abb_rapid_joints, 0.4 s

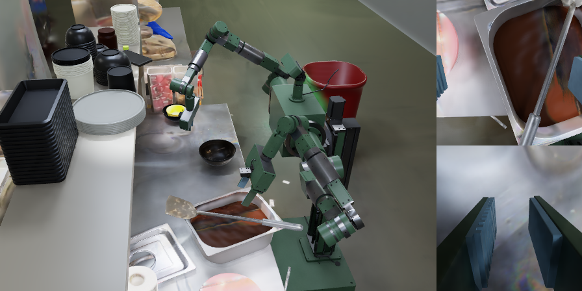R joints 32 88 -34 -80 116 90 87, 449 -248 124, 2 -42 -91, -41 -83 37, 23. L joints -81 16 23 -131 -123 104 -58, 299 487 308, 41 0 -91, -1 -100 0, 85. Camera 500 1560 1243, -9 -82 -56, -99 11 0
T_ROB_R: MoveAbsJ [31.5,88.0,-33.9,-80.0,116.5,89.9,86.8], vmax, fine, tool0;
T_ROB_R: g_MoveTo 22.6;
T_ROB_L: MoveAbsJ [-81.4,16.2,23.0,-130.9,-122.8,103.9,-57.9], vmax, fine, tool0;
T_ROB_L: g_MoveTo 85.3;

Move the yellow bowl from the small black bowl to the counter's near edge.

T_ROB_R: MoveAbsJ [31.5,76.9,-41.9,-73.8,115.5,87.9,83.6], vmax, fine, tool0;
T_ROB_R: g_MoveTo 17.2;
T_ROB_L: g_MoveTo 85.8;
